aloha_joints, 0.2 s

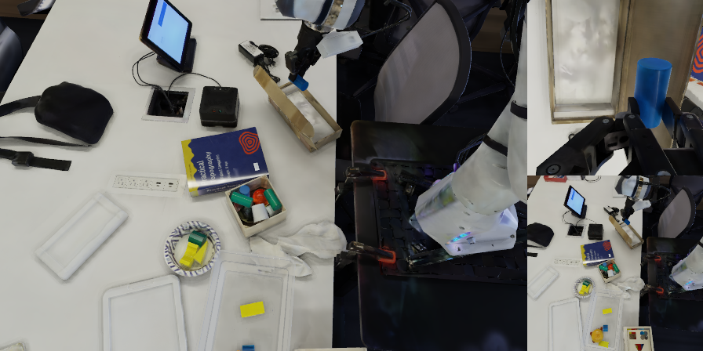R joints -19 28 -31 -128 51 145 -43, 360 -400 214, 21 11 -97, 73 64 23, 28. Camera 416 327 933, 2 -48 -88, -100 -7 2
[-0.325, 0.482, -0.545, -2.230, 0.895, 2.533, -0.748, 0.32]

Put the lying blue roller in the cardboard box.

[-0.383, 0.638, -0.482, -2.109, 0.993, 2.597, -0.784, 0.00]
